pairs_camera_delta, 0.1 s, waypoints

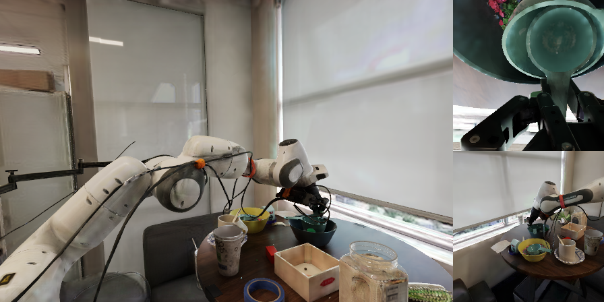R 374 251 899, 45 83 34, -54 -5 84, 23. Camera 402, -2 -100 -6

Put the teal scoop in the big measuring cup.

position x=+2 y=+0 z=-4 rotation rx=+0.3 ry=+1.8 rz=-1.5 grip=-23
